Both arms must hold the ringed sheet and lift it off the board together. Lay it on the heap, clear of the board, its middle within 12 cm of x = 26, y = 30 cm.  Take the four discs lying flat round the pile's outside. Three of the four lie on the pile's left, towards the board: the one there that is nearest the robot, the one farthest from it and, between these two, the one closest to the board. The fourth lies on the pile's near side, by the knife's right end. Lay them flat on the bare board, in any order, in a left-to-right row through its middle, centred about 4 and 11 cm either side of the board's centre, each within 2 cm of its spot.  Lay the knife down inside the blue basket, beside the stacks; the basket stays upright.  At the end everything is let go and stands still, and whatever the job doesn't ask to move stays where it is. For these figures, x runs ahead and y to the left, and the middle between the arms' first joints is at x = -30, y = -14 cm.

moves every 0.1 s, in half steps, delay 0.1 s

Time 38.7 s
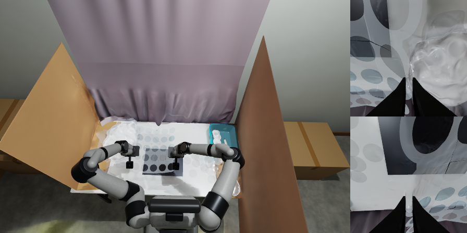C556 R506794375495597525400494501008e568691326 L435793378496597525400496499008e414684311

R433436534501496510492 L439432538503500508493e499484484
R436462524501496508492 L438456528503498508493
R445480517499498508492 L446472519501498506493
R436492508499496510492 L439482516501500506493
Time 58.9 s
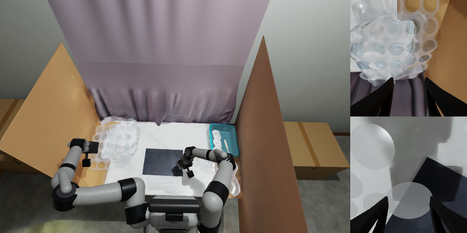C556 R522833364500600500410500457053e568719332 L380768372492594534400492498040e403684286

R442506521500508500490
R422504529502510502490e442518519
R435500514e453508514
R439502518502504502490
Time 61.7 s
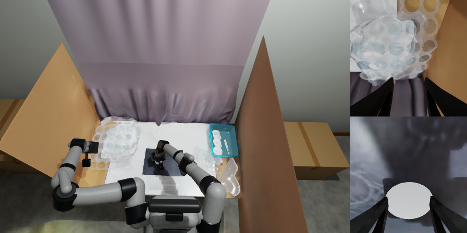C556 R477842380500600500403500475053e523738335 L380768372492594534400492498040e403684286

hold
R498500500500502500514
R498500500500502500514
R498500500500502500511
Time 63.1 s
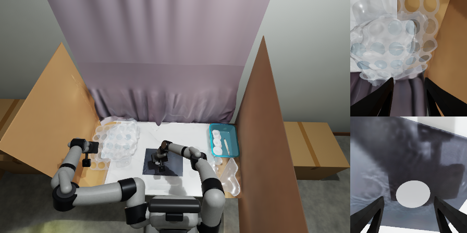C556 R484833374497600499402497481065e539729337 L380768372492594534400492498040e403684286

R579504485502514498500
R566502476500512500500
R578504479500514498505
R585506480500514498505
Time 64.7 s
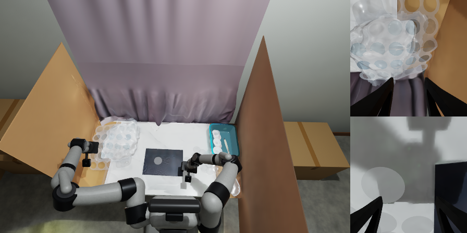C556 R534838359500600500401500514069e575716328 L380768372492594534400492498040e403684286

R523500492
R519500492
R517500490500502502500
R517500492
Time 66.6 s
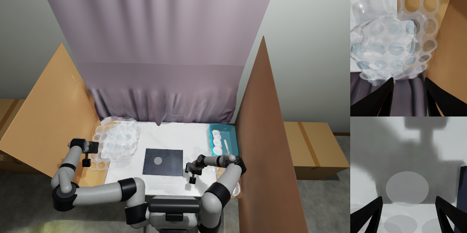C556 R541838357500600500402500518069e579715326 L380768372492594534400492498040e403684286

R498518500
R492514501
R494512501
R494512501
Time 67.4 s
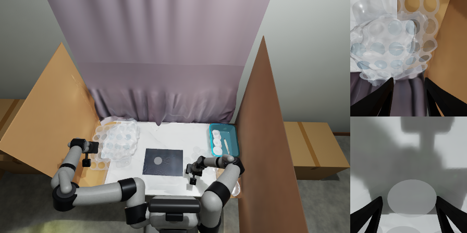C556 R542843356501600499402501518069e578718327 L380768372492594534400492498040e403684286

R494504505
R494504505502502500474
R494504505502502500474
R500500500500500500484
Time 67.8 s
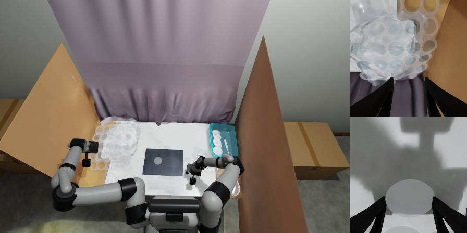C556 R542843356500600500402500518056e578718327 L380768372492594534400492498040e403684286

R500500500500500500491
R502500500500500500491
R500500500500500500491
R496492502
R494482505
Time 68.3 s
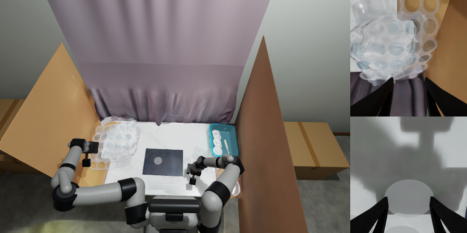C556 R542843356500600500402500518053e578718326 L380768372492594534400492498040e403684286

R497464506
R500450504
R504464504
R508486501
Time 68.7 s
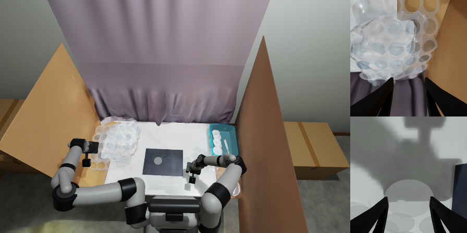C556 R540836357498600501402498518053e579714326 L380768372492594534400492498040e403684286

R506500497
R506504495
R504504496
R502502496
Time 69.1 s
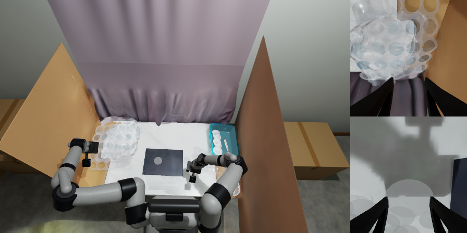C556 R541835358499600501402499518053e579712325 L380768372492594534400492498040e403684286

R500502496
hold
hold
hold
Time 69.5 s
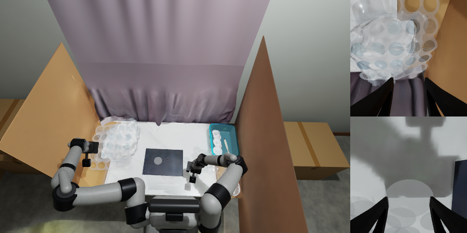C556 R541835357499600500402499518053e579712326 L380768372492594534400492498040e403684286

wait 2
R478500518500516500490
R457498536500530500490
R438498550502534502490
R434498550502532502490
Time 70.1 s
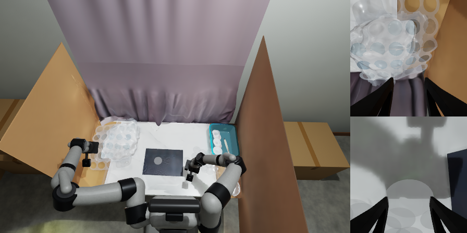C556 R537835361500600499405501532053e578714327 L380768372492594534400492498040e403684286

R440504546500534500490
R440506544500534500490
R438508546502534500490
R442510541502530502490
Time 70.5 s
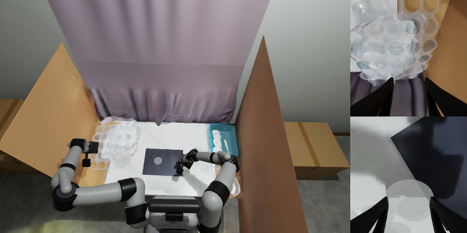C556 R526836370501600499416501554053e573720330 L380768372492594534400492498040e403684286

R458506526500520502490
R468506521500516500490
R470506525502518500490
R468506527502516502490
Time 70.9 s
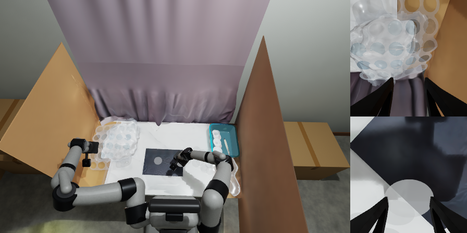C556 R519837375501600499425501566053e568725332 L380768372492594534400492498040e403684286

R470504519500512502490
R481502514500510500490
R489506509500506500490
R495510507
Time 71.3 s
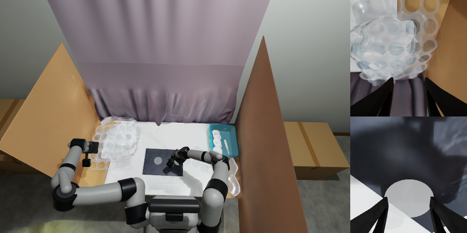C556 R514839378500600499430501571053e564728333 L380768372492594534400492498040e403684286

R498514504
R496508504
R493506507
R493508509
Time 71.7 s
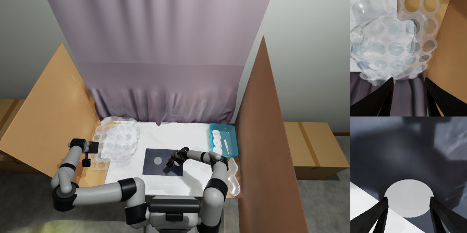C556 R515841378501600498431502572053e563730333 L380768372492594534400492498040e403684286

R495506509
R495502507
R494498505
R496498504
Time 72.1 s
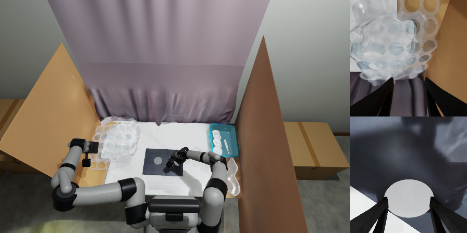C556 R514842378501600498431502572053e562731333 L380768372492594534400492498040e403684286

R496498504
R496498504
R496498504
R498498504
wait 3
R500500502502500500514
R500500502502500500514
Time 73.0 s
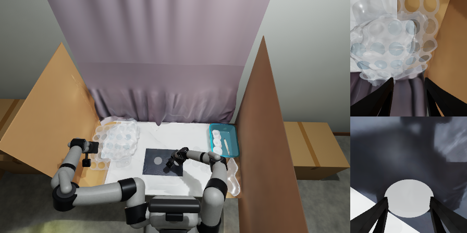C556 R514842379500600499431501572054e562731333 L380768372492594534400492498040e403684286

R500500500500500500511
hold
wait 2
R514470501500502500500
R528440503
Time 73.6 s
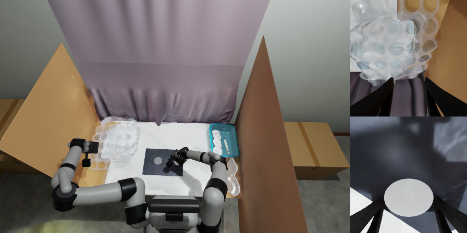C556 R513842378499600499431500572064e563730333 L380768372492594534400492498040e403684286

R543450512502518498500
R558480515501534494500
R548508502498538498505
R536514499498536500505
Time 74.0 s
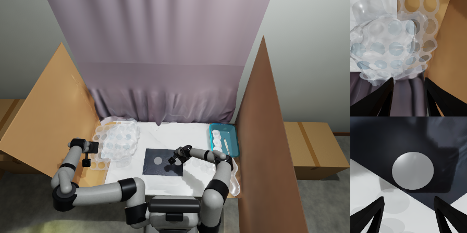C556 R520834381500600501442500581065e568725332 L380768372492594534400492498040e403684286

R520510500498522500500
R520508500500518500500
R520508502500522502500
R526508504500524500500
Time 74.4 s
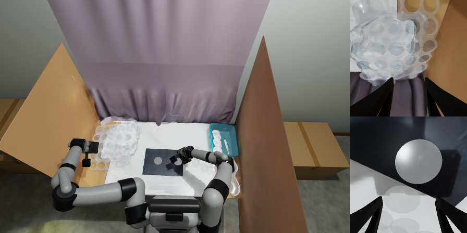C556 R525836381500600500456500590068e570726331 L380768372492594534400492498040e403684286

R518508500498514500500
R512506501500510500500
R512504503500514502500
R518506504500516500505
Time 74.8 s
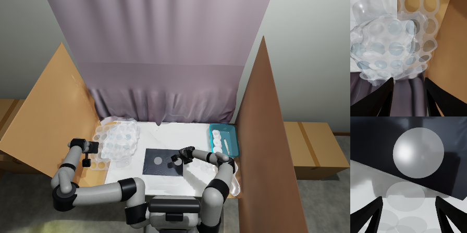C556 R527837381500600500465500594068e571728331 L380768372492594534400492498040e403684286

R520506502500516500505
R516508503500516500500
R514506501500512500500
R506504499
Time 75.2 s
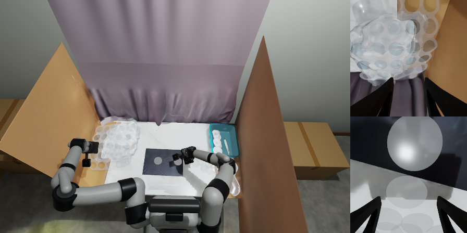C556 R530838381500600500474500597072e572728330 L380768372492594534400492498040e403684286

R506502499
R504500502
R504500502
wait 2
R504508502
R504516502
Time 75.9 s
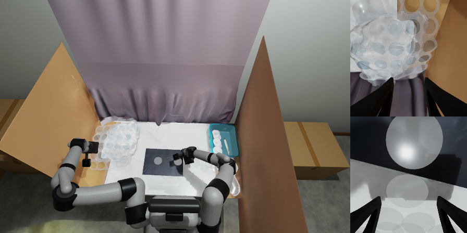C556 R531838381500600500476500597072e572729330 L380768372492594534400492498040e403684286

R502520500
R498516498
R490512501
R492510503
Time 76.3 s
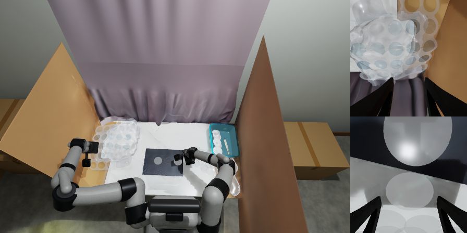C556 R533841381501600499477501597072e572731330 L380768372492594534400492498040e403684286

R494508503
R494508501
R494506503
R494506503
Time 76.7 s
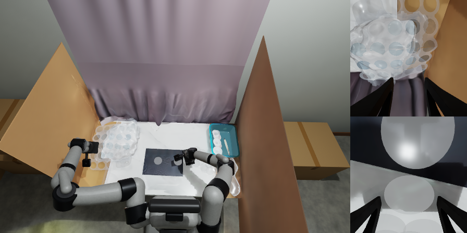C556 R533843381501600499477501597072e571732330 L380768372492594534400492498040e403684286

R494506503
R494506503
R494506501502496500471
R494506501502496500471
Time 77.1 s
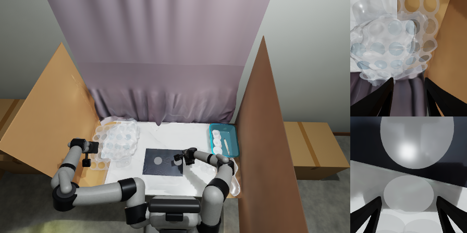C556 R533843382501600500477500597066e571732330 L380768372492594534400492498040e403684286

R493504495498498500482
R496500496498498500490
R501502494498498500490
R500500496500498500490
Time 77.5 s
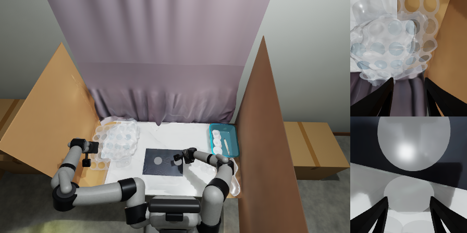C556 R532843382500600500476500597053e571732330 L380768372492594534400492498040e403684286

R498488496
R498476496
R500460498
R504446502
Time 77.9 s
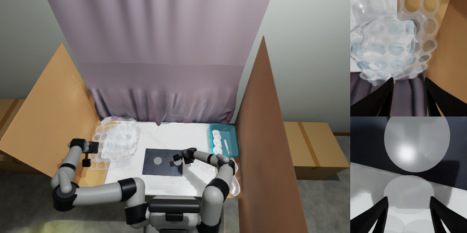C556 R531840381499600500476500597053e572731330 L380768372492594534400492498040e403684286

R506464499
R506488497
R505502493
R505504491
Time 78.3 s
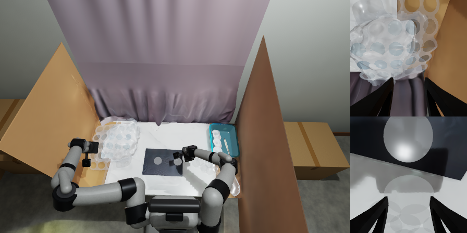C556 R531834383499600502476498597053e574726330 L380768372492594534400492498040e403684286

R503504492
R503504492
R501502494
hold
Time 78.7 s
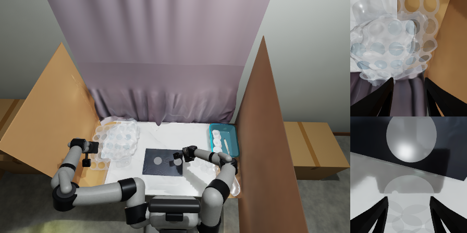C556 R531834382499600501475499597053e574726330 L380768372492594534400492498040e403684286

hold
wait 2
R480500500500486500490
R460500500500472500490
R444500499500464500490
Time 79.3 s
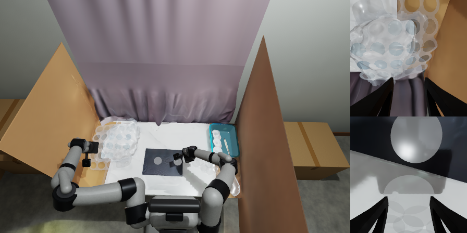C556 R531835381500600499471501596053e573726330 L380768372492594534400492498040e403684286

R434494506500462502490
R440494505502462502490
R444498503502464500490
R444502501500464500490
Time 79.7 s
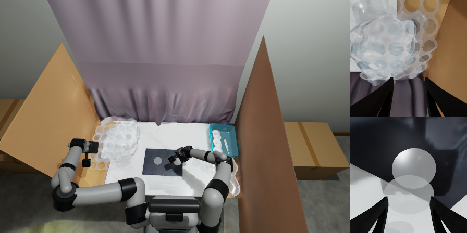C556 R520835381500600499448500585053e568727332 L380768372492594534400492498040e403684286

R440502503500464502490
R440502501502462502490
R442504499502462500490
R442506497500464500490
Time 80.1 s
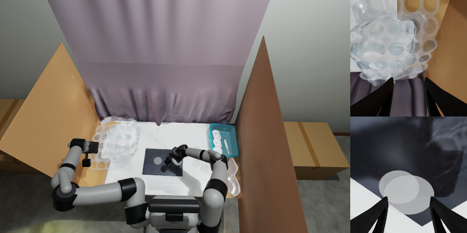C556 R510836381500600500428500570053e561728334 L380768372492594534400492498040e403684286

R442506499500466500490
R460506498500478502490
R464504497500480502490
R466506499500480502490
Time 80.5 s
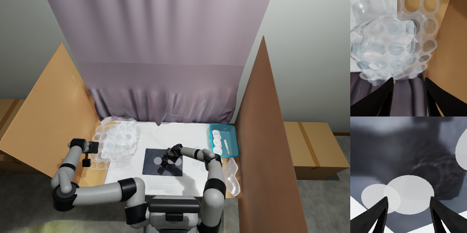C556 R501837381500600500416500554053e554729336 L380768372492594534400492498040e403684286

R466506501500482502490
R464502497500484502490e468502503
R476504502500492502490e476502502
R486510501
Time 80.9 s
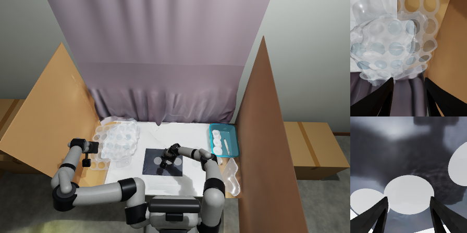C556 R497839380501600499411501545053e550731336 L380768372492594534400492498040e403684286

R492512503
R490510499
R488510499
R488510501
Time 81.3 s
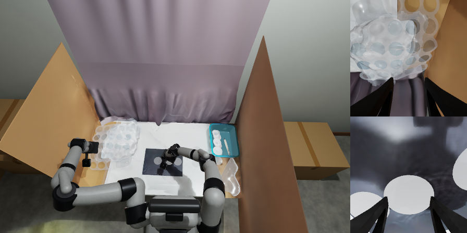C556 R498841380502600499411502545053e548732336 L380768372492594534400492498040e403684286

R488506501
R488500501
R486496503
R488496503
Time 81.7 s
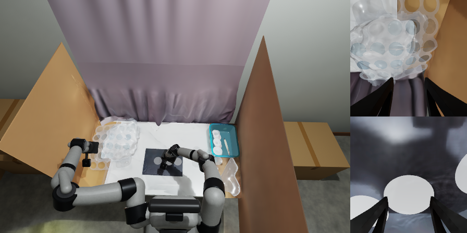C556 R498842380502600499411502545053e548733336 L380768372492594534400492498040e403684286

R488496503
R488496503
R492498503
R496500500
hold
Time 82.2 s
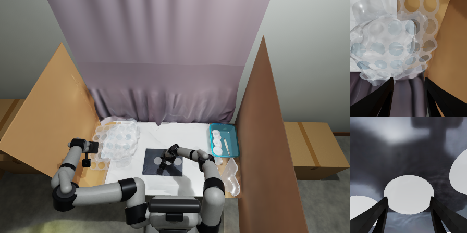C556 R496842381501600500410501544053e548733336 L380768372492594534400492498040e403684286

hold
hold
R500500500500500500514
R500500500500500500514
R500500500500500500511
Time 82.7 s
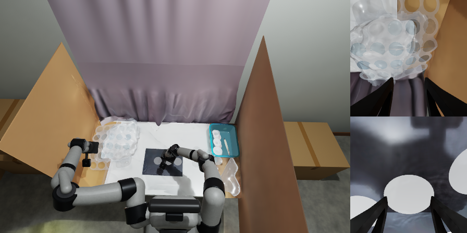C556 R496842381501600500410501544060e548733336 L380768372492594534400492498040e403684286

hold
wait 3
R517470509502498500500
R534440517502496500500
R561448531508484499500
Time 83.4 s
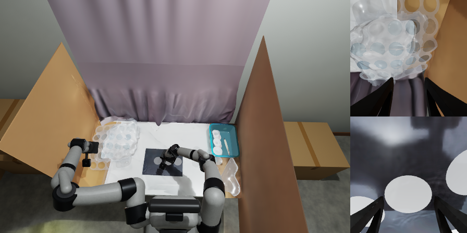C556 R496839380499600499410499543065e549731336 L380768372492594534400492498040e403684286

R584478541514474497500
R562500520508480495500
R556506517508482495500
R558506525512474499500
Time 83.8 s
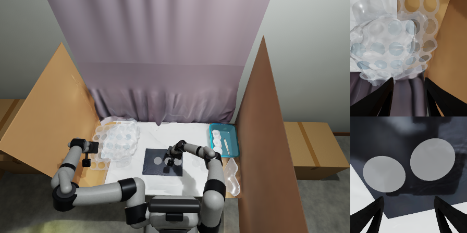C556 R507834386499600506405497530065e555725336 L380768372492594534400492498040e403684286

R550504520508480499500
R569504526510482495500
R567504528512472497500
R552504521508480497500
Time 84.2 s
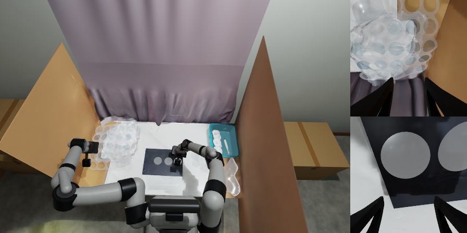C556 R516835391496599513401495513065e556724336 L380768372492594534400492498040e403684286

R560504525508482495505
R565504526512474497505
R554504521510480497500
R554504519508480497500
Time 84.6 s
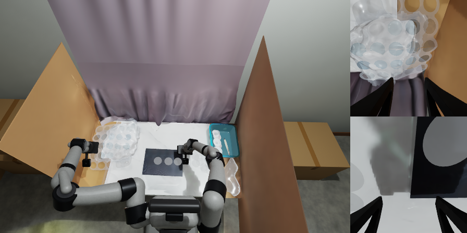C556 R526836396495598519400495497069e557724336 L380768372492594534400492498040e403684286

R563504526510472499500
R554506519508480497500
R547508514506482497500
R543510514508478499500
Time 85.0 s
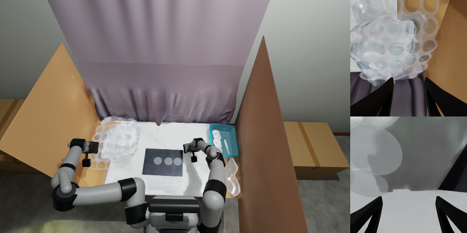C556 R537836401492596525402496481069e558725335 L380768372492594534400492498040e403684286

R550508518508480497500
R531506509506490497500
R523504508504490500500
R517504507504488500500
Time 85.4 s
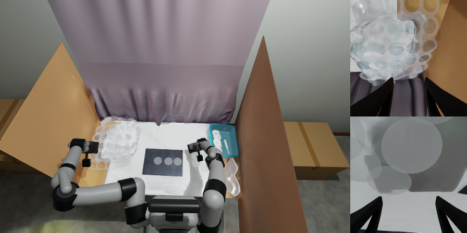C556 R545837404489595528404498470069e557727335 L380768372492594534400492498040e403684286

R525506510504490498500
R521504508504492498500
R515504507504492500500
R511502505504492500500
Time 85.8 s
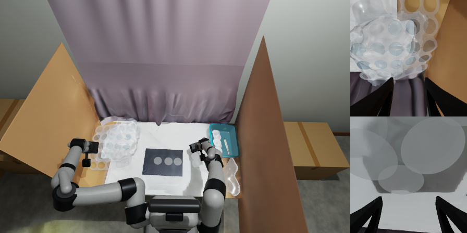C556 R548837406488595530407499464069e556729335 L380768372492594534400492498040e403684286

R514504505502494500500
R516504505502494500500
R512502505504494500500
hold
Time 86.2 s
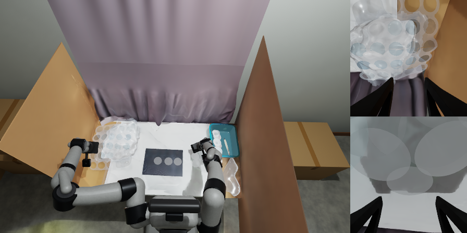C556 R551838407486594531408500460069e555731335 L380768372492594534400492498040e403684286

hold
hold
hold
R501508494
R499516490
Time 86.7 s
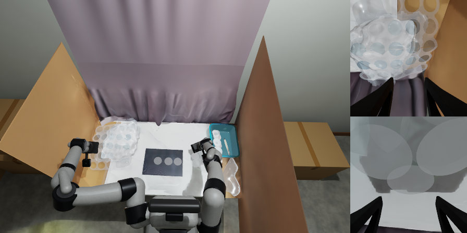C556 R551838407485594532409500459069e555731335 L380768372492594534400492498040e403684286

R499520492
R505520493
R506514499
R496510502
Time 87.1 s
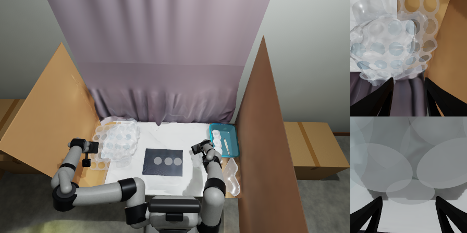C556 R552841405486594531409500459069e554733334 L380768372492594534400492498040e403684286

R492508503
R494508501
R496508500
R496508500
